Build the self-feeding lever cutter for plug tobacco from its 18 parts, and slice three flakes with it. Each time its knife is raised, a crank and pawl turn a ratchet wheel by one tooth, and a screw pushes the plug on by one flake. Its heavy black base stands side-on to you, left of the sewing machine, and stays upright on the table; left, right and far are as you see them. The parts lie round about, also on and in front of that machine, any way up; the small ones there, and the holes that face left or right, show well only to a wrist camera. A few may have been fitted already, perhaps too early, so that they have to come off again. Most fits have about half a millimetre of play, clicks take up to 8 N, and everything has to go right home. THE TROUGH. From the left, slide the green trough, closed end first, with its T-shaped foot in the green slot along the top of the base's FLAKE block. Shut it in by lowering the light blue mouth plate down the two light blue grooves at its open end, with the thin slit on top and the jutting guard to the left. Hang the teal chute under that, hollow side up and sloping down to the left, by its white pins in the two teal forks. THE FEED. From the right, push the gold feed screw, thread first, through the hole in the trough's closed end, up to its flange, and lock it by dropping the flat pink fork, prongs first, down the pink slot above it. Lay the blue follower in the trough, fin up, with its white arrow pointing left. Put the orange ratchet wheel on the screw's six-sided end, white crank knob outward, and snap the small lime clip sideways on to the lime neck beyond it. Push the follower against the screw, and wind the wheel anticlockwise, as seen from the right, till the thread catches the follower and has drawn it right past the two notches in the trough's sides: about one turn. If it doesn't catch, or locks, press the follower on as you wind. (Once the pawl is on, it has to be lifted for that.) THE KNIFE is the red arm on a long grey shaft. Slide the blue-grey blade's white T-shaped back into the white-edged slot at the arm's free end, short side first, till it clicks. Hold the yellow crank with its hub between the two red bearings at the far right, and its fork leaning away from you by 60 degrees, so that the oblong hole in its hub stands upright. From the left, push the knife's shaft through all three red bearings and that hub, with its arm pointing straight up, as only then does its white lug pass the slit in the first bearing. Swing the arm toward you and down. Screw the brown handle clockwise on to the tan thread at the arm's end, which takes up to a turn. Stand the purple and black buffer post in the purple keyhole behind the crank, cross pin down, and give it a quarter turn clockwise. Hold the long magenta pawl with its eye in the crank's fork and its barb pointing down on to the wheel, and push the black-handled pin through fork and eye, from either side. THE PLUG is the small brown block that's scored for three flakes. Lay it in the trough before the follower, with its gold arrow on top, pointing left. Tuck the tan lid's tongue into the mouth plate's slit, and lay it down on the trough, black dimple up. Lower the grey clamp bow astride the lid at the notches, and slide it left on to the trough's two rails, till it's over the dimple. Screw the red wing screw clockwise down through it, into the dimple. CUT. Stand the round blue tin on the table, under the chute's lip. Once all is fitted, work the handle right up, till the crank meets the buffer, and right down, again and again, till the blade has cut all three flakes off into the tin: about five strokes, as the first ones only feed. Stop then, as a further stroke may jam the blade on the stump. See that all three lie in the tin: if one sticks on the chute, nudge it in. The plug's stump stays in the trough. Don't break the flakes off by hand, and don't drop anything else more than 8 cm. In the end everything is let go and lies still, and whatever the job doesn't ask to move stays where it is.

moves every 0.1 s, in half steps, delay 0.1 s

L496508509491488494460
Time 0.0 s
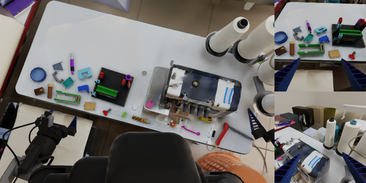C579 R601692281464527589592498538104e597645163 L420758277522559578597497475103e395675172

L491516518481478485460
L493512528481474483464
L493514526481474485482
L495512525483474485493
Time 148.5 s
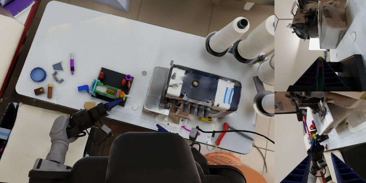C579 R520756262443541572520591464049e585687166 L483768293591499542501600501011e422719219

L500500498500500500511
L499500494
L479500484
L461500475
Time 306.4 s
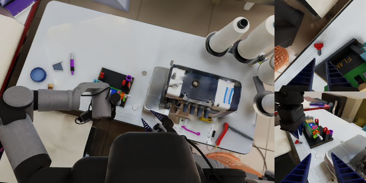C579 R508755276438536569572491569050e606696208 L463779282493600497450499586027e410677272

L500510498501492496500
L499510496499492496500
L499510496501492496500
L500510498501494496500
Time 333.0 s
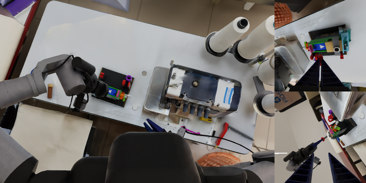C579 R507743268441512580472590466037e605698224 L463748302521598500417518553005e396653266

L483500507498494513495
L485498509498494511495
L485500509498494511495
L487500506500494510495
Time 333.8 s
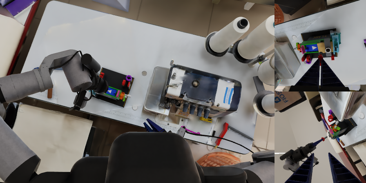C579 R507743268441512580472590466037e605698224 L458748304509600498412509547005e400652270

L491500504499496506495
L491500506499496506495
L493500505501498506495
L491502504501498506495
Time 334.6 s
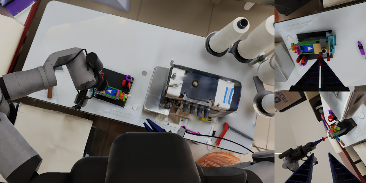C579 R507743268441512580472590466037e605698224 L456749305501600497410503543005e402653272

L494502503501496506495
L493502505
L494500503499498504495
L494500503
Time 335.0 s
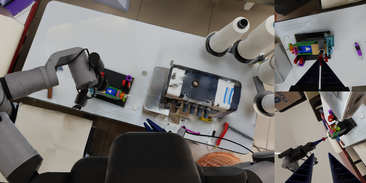C579 R507743268441512580472590466037e605698224 L455749305498600497409500541005e403654272

hold
hold
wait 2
L498504500502504500495
L498508500502506500495
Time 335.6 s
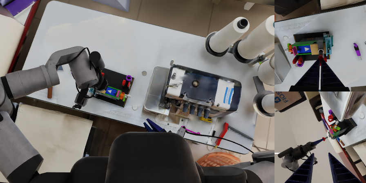C579 R507743268441512580472590466037e605698224 L454749305498600497409499542005e403654273

L498506500
L500506498
L500508500
L500510500
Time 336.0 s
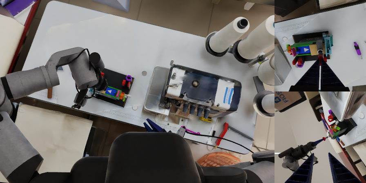C579 R507743268441512580472590466037e605698224 L454750305498600498410499543005e403654273

L500508500
L500508500
L500508500
L500506500
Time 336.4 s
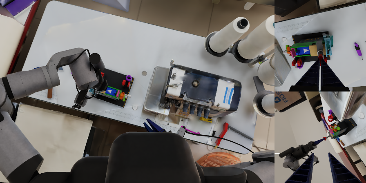C579 R507743268441512580472590466037e605698224 L454752305498600498410499543005e403655273

hold
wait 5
L500500502500516500495
L500500502500532500495
L500500500500536500495
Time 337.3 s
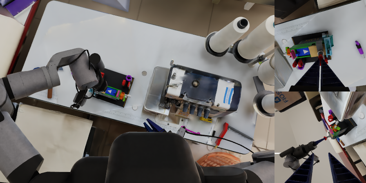C579 R507743268441512580472590466037e605698224 L454752305498600498414499551005e403655273

L500498498500538498495
L502498500500538498495
L502500500500536500495
L502500502500534500495
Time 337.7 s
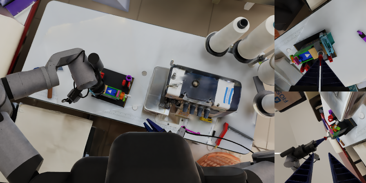C579 R507743268441512580472590466037e605698224 L454753305498600498435500576005e403655273

L503498504500534500495
L501498504500536500495
L500500502500536500495e495510497
L500500502500518500495e495510497
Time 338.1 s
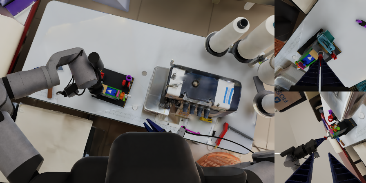C579 R507743268441512580472590466037e605698224 L454753306497600499457500590005e403655273

hold
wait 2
L500500500500500500504
L498504498498500500500
L498506498498528500500
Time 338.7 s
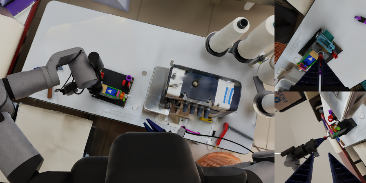C579 R507743268441512580472590466037e605698224 L454753306497600499459500591005e403656273

L500504500498554500500
L500502500500580500500
L498500502500600500500
L498500502500604500500
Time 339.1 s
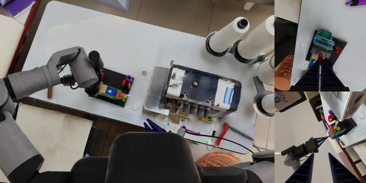C579 R507743268441512580472590466037e605698224 L454754306497600500516501599005e404657273

L500500502500602500500e502514500
L502502502500604500500e502518500
L502504500500604500500
L502502500500604500500
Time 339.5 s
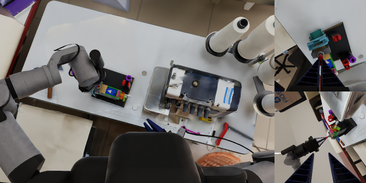C579 R507743268441512580472590466037e605698224 L455754306498600502582500558005e404658273

L500500500500604500500
L502500502500604500500
L502502502500604500500e502512500
L502502502500604500500e500514498
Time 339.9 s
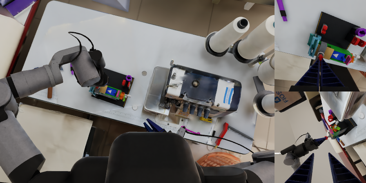C579 R507743268441512580472590466037e605698224 L455754306500600503598501481005e405658274

L502502498500602500500
L502500498500604500500
L502500498500604500500
L502500500502604500500
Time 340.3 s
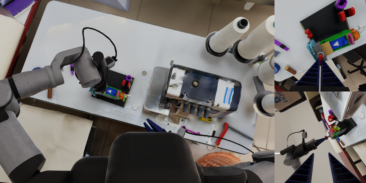C579 R507743268441512580472590466037e605698224 L455755306502600502563500423005e405660274

L502500500502604500500e495508495
L500502498500604500500e495512495
L499502496500604500500
L500500498500584500500
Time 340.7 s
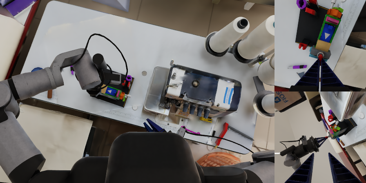C579 R507743268441512580472590466037e605698224 L455755305503600500479501402005e404660273

L500500500500564500500
L500500500500538500500
L498500500500516500500
hold
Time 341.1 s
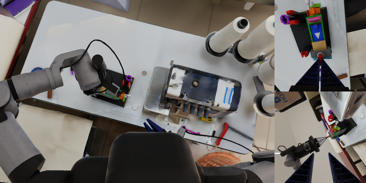C579 R507743268441512580472590466037e605698224 L455755305503600499451501413005e404660273

hold
hold
hold
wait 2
L502500500500500500531
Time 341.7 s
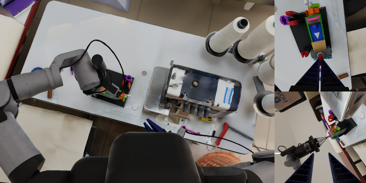C579 R507743268441512580472590466037e605698224 L455755305503600499449501414005e404659273

L502500500500500500531
L500500500500500500521
L500500500500500500505
hold
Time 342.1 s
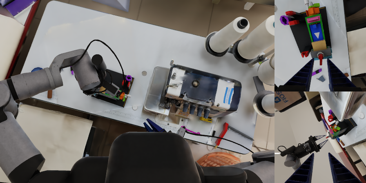C579 R507743268441512580472590466037e605698224 L455755305503600499450501414035e404659273

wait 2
L500500500500474502500
L500500500502448502500
L500498502502422502500
L500498502500402502500
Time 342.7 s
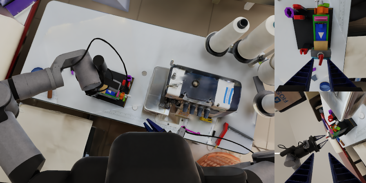C579 R507743268441512580472590466037e605698224 L455755305502600501484501401035e405660273

L498500502500396502500
L496502503500396500500e499526496
L498502500500396500500e497530493
L498502500500394500500
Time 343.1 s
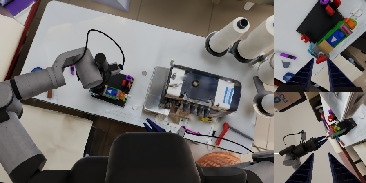C579 R507743268441512580472590466037e605698224 L455755306501600502551502414035e405663273

L498500502500396500500
L496500501500396500500
L498502498500396498500
L498502498500396498500
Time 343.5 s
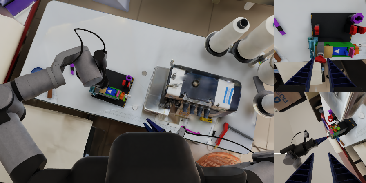C579 R507743268441512580472590466037e605698224 L456755306500600503599501486035e405667272

L496500499498394500500e494528489
L496500499498394500500e494530487
L498502498500400500500
L496500501500404500500
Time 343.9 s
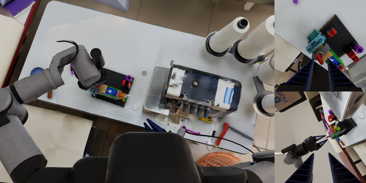C579 R507743268441512580472590466037e605698224 L455755306498600501579501561035e404670270

L498500498500428500500
L496500499500452500500
L498500498500478500465
L496500501500496500465
